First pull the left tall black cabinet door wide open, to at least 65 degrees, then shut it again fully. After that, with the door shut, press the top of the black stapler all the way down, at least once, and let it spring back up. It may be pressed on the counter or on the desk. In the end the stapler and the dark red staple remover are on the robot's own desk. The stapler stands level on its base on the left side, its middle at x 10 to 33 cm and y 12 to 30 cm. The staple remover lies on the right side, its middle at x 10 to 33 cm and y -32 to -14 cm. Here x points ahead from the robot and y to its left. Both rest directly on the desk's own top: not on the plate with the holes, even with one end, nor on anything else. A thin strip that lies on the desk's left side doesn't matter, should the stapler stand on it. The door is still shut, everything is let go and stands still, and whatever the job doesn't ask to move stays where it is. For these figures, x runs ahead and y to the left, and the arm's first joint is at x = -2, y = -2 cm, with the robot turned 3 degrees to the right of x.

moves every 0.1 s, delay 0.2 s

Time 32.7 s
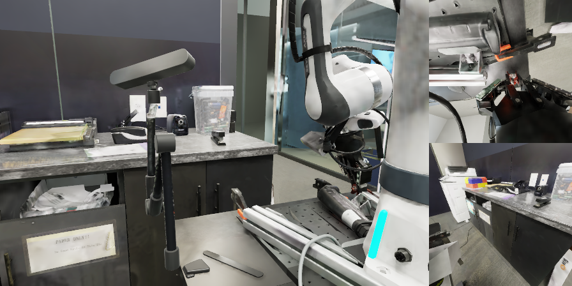C512 R597572419531595500499500600026e549412375

R501506500
R502505500
R502502500
hold
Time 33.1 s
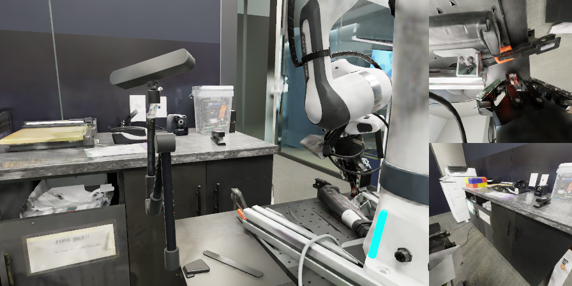C512 R597574419531595500499500600026e549413378

hold
hold
R500500499500500500536
R500500499500500500536
R500500499500500500536
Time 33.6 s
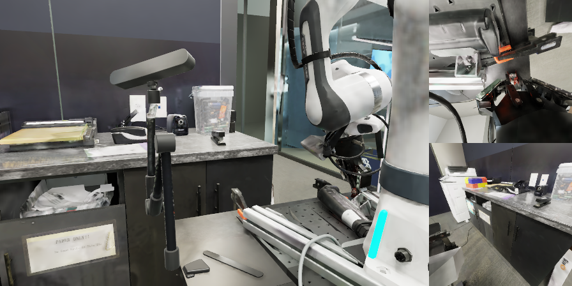C512 R597574419531595500499500600026e549414378

R500500500500500500528
R500500500500500500519
R500500500500500500510
hold
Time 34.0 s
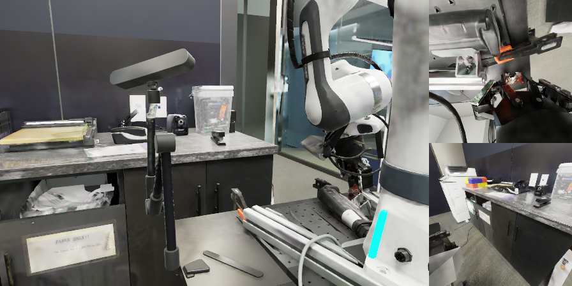C512 R597574419531595500500500600056e549414378

hold
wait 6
R496486500
R491472500
R483457501
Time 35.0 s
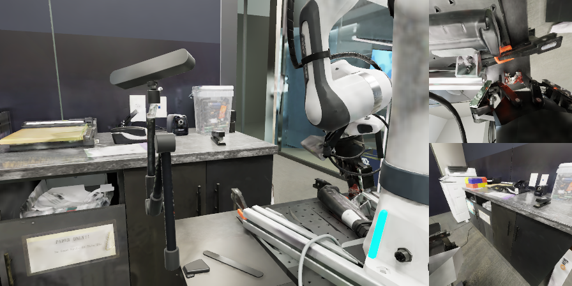C512 R597573419531595501499500600062e549413376

R482452502
R484446506e502479428
R479439506e492485420
R480451504e493490434
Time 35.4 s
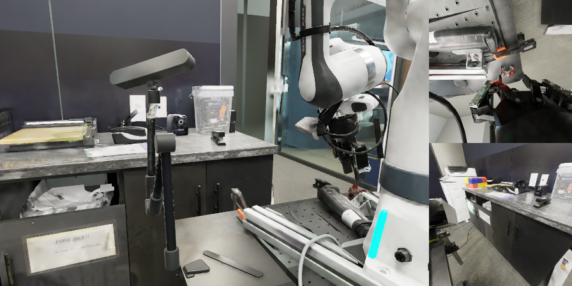C512 R593560421532595501499499600062e550405360

R482462503e496493449
R485475501e500495465
R492488499e503497482
R501497499
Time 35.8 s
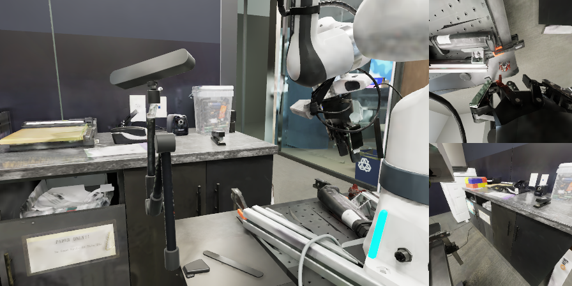C512 R589548422532595501499499600062e547402346

R503501499
hold
hold
R498499505500499500500e502499501
